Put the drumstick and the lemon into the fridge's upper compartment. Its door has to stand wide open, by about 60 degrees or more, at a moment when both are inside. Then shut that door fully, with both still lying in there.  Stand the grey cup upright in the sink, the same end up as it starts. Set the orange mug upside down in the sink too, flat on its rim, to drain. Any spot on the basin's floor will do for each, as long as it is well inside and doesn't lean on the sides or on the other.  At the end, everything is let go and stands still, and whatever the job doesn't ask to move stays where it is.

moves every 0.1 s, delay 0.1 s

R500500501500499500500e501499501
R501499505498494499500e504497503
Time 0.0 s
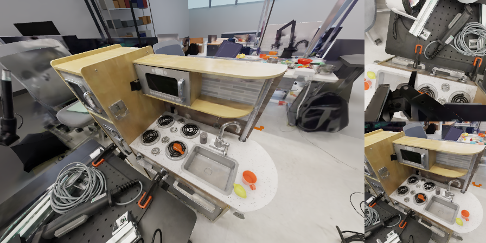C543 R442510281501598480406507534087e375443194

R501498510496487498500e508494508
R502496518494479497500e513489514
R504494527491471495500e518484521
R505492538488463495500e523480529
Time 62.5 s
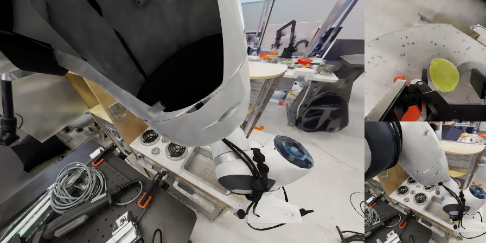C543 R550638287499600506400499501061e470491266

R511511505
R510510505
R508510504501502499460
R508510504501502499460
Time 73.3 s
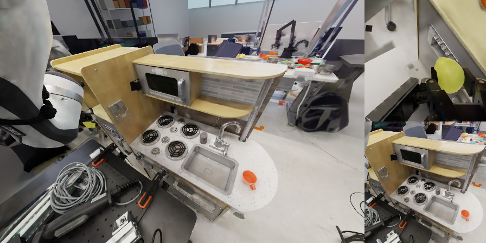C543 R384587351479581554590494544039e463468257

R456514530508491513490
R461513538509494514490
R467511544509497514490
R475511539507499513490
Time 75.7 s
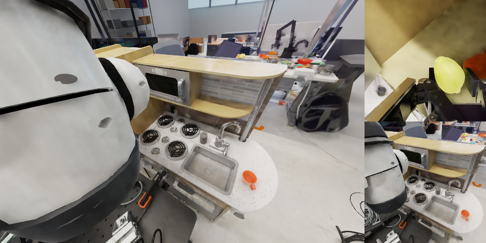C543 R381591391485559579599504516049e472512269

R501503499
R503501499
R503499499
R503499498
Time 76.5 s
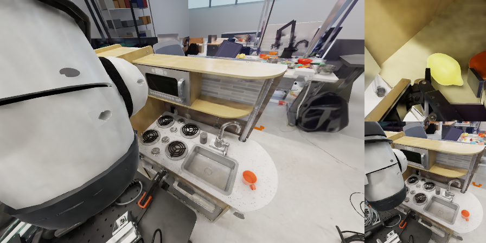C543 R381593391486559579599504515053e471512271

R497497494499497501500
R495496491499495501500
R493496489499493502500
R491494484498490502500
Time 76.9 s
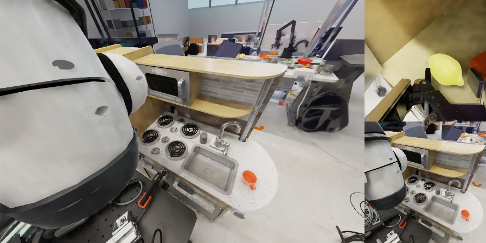C543 R380592391484559579598504517053e471510271

R489493481497488502500e503487493
R486492475497484501500
R483491470496481500500
R481495462495480498500
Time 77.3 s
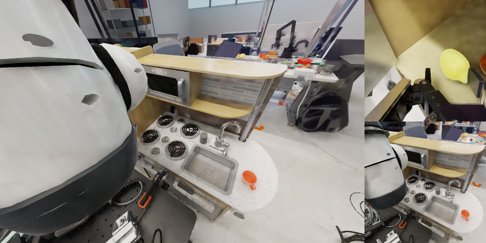C543 R377590386473559576596507528053e471507270

R480500456495481495500e501477493
R484501462496485494500e502484493
R489505458495489492500
R494507454494492491500
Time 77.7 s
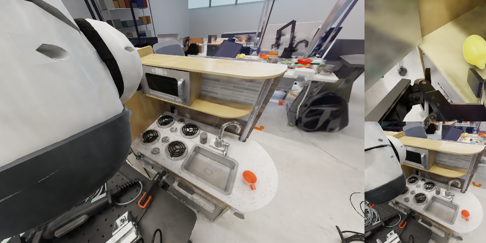C543 R372590376464563569590506543053e471501269

R497508452493493490500
R512505454492499488500
R526500458491503487500
R536496460491507487500
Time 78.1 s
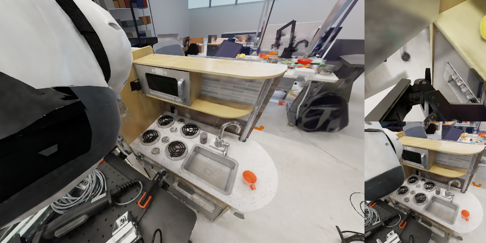C543 R371593364466570563589502546053e471494266

R530493469493505489500e498460474
R532491470493507490500
R533491470493508490500
R535491470492509490500
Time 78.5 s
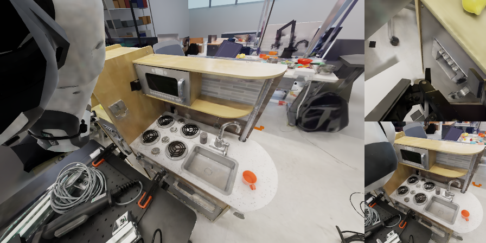C543 R381592356477577560592497538053e470483260

R538490468492509489500
R540489467491510489500
R537489469492509489500
R537487469491509489500
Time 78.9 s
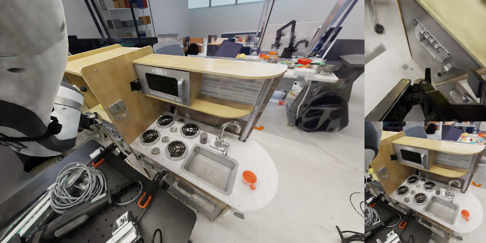C543 R392591348490583555596493528053e467472252

R537484469490510489500
R534483472490509489500
R537477471488510488494e449441474
R540471469486512487494
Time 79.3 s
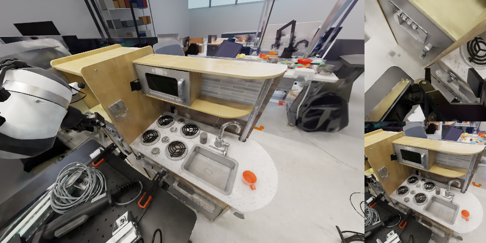C543 R403587341504588548598487516053e460459244

R540462471483513486490
R539457472482514485495
R533451476481513486489
R527446481480512488492
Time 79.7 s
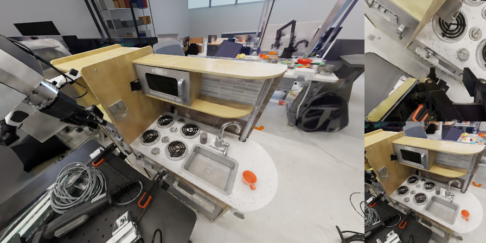C543 R415576334523592531597476501042e445445235

R519438488481512492484
R513430497482511495490
R509422503482512497482
R507418504481512498491
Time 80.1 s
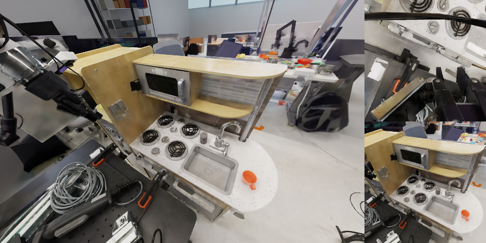C543 R423561328539592507592461490025e438440231

R505416505480512499482
R503416506480512499491
R502423507481510499486
R501430507482509498494
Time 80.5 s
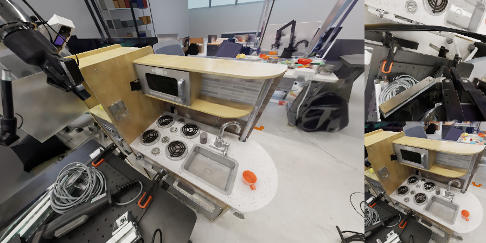C543 R427540328544589484587454481005e434438233

R499450506487505500495
R498468505491501502500
R497482503494498504500
R497489501495497506500
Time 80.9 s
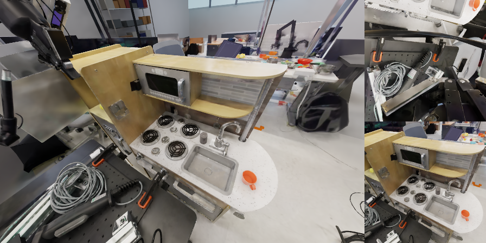C543 R427527330547584472582447479000e426435239

R496491500495497507500
R496491500496497508500
R496492501497497507500
R497494501498497505500
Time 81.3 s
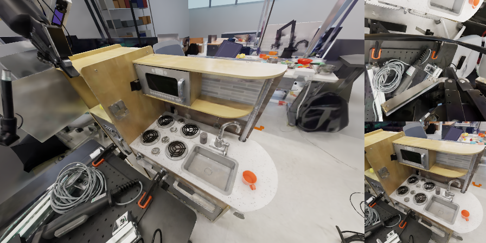C543 R427526330545584470583448480000e424435240

R497497500499498503500
R497500499
R498501498
R499502498
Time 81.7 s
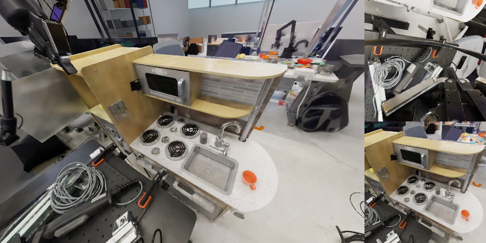C543 R427524330544585469585450483000e424435240

R500502498
R500502499
R500502499
R500502499
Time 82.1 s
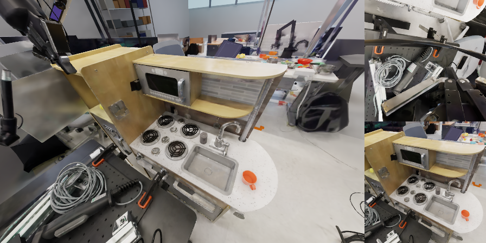C543 R427524330543585469585451483000e425435240

R500502499
R501502499
hold
hold
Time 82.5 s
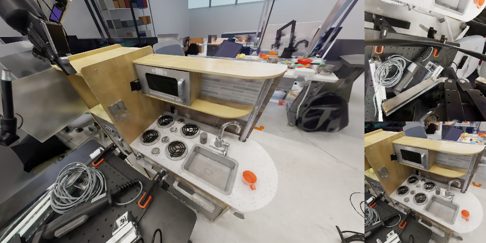C543 R426525330543585469585451483000e425435240

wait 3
R500500502e501500500
R497501504e500500503
R493502507502501499500e500501506
R487504511503502499500e499501511
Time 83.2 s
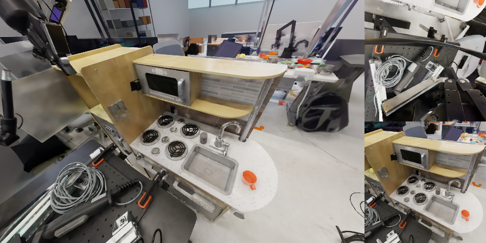C543 R426525330543585469585451482000e425435240

R482504516504503498500e497501515
R477504521506504498500e494501520
R473504526507504497500e491501523
R469503529508505496500e488501526
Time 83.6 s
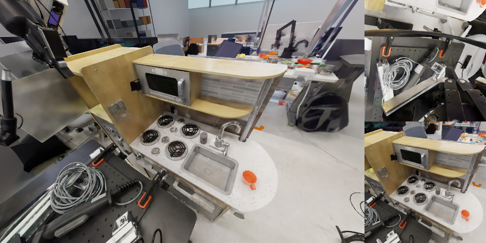C543 R421527332543585470584450478000e426436244

R465503531509506495500e483501528
R462502532510507494500e478501529
R459501533511508493500e473500529
R456498534512509493500e468499527
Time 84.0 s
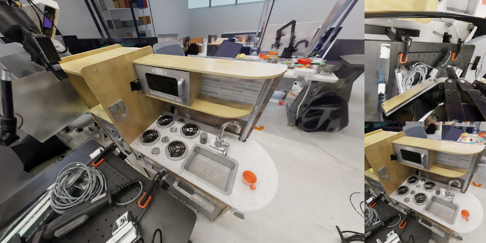C543 R409531338543586474581450470000e424437252

R453496534514509492500e463499525
R451492534515510492500e459498521
R448489532517510492500e456497517
R446485531518510492500e453497512
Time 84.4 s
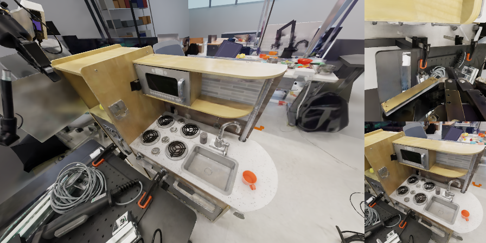C543 R394534346547586479575449458000e418438261

R444481529520511493500e452496507
R442477527521511494500e452496502
R441473524522511496500e454495497
R440470521522510497500e456495493
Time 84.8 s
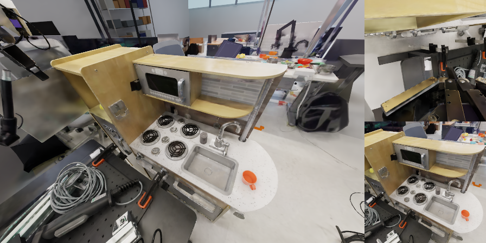C543 R377533352551585489567452443000e407439266

R440467518522510499500e458495489
R441464515522510500500e462494486
R442462513522509502500e465494483
R445461510521509504500e470494481
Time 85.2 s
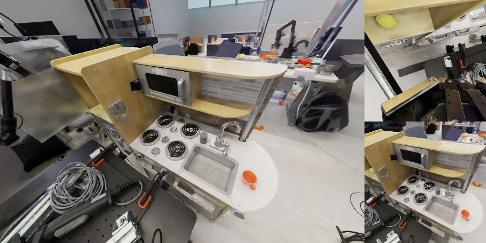C543 R359530356554584500560462430000e396439267

R448460508520508505500e474494480
R452460505518507506500e478494480
R456461504517507506500e482494480
R461463502515506507500e486495481
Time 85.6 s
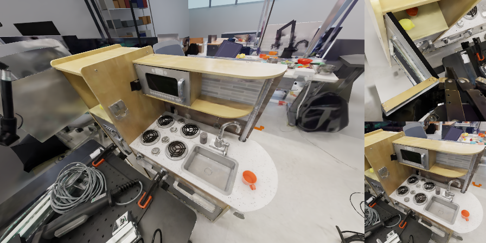C543 R344524357553584511556476421000e388439265

R467466502513505507500e489495483
R475470502510504507500e493495484
R483473502508503506500e496495486
R489477503506502505500e499496488
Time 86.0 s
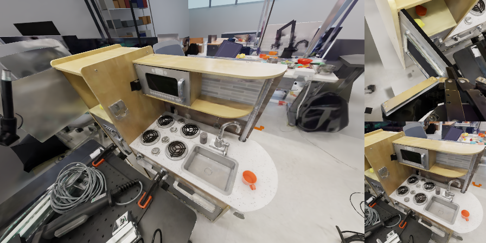C543 R335519357552584518553485416000e384438262

R493479503504501504500
R495480503503501504500
R495480503503501504500
R495480503503501504500
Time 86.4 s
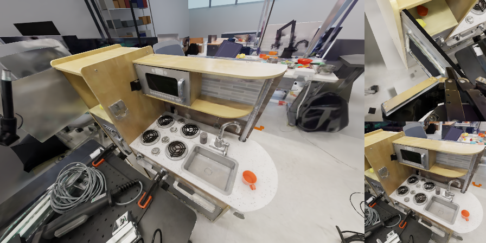C543 R335519357551584519552487416000e384438262

R495481502503501504500
R496483501503500504500
R497488500502500502500
R499494499
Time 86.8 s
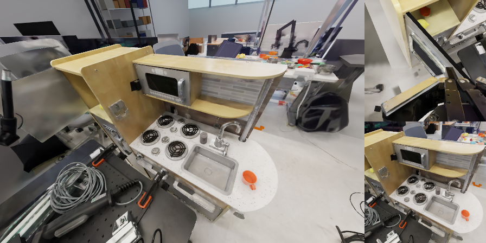C543 R333515357549585520552490415000e384438261

hold
R501503500
R502504501
R501504501
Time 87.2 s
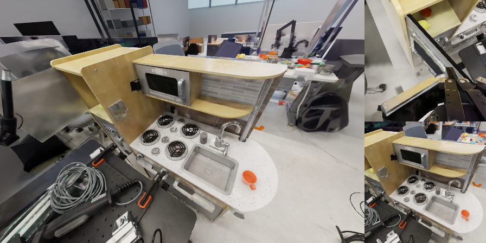C543 R333513357549585521552492415000e384437259

R501504500
R500503500
R500503500
R499502501
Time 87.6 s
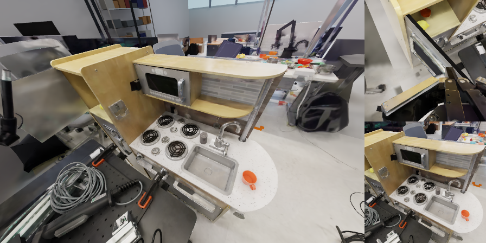C543 R333513357549585521552491415000e384437259

hold
hold
hold
hold
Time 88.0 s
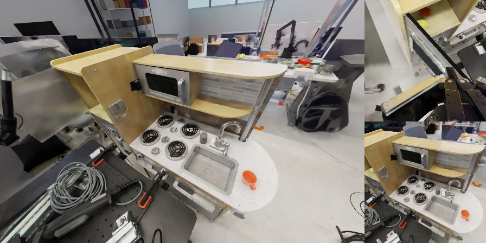C543 R333514357549585521552491415000e384437260

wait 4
R499510505499502502500
R499521509498504503500
R500535514497507504500
R501544518496510505500
R500546519496511505500
R502548515498513506500
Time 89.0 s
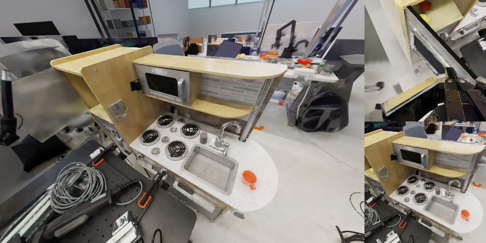C543 R333523360547587516549489414000e384440265

R503548509499515506500
R506548504500517506500
R505534500501513505500
R516527493501509504500
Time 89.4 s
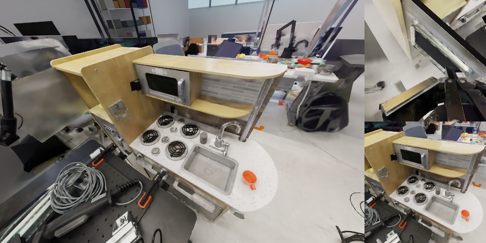C543 R334537364544589509540490409000e384444273

R528521485502506503500
R532516482502504502500
R542508479502500501500
R548501476502496501500
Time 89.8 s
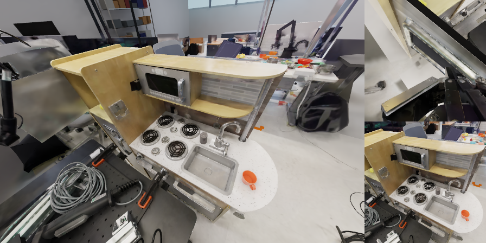C543 R339545363542591508537491407000e386443273

R544496477502495500500
R551496479501492499500
R555497482501489499500
R549498485500490499500
